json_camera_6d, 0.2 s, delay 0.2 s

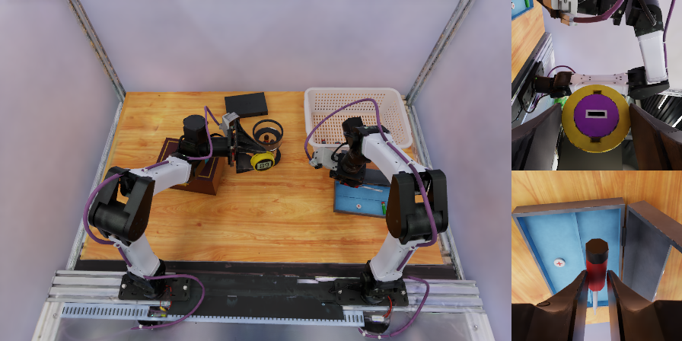R 302 36 1018, -9 45 89, 21 -86 46, 18. L 13 -39 881, 100 -2 8, 5 -60 -80, 65. Camera 976, -2 -50 -86
{"right": {"position": [0.302, 0.036, 1.018], "rotation": [-0.972, -0.233, 0.017, 0.214, -0.860, 0.463], "gripper": 0.018}, "left": {"position": [0.013, -0.039, 0.881], "rotation": [-0.063, -0.803, 0.592, 0.048, -0.595, -0.802], "gripper": 0.065}}

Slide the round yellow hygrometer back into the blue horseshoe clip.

{"right": {"position": [0.318, 0.035, 1.027], "rotation": [-0.988, -0.130, 0.088, 0.157, -0.855, 0.494], "gripper": 0.000}, "left": {"position": [0.013, -0.047, 0.867], "rotation": [-0.052, -0.852, 0.520, 0.011, -0.522, -0.853], "gripper": 0.025}}
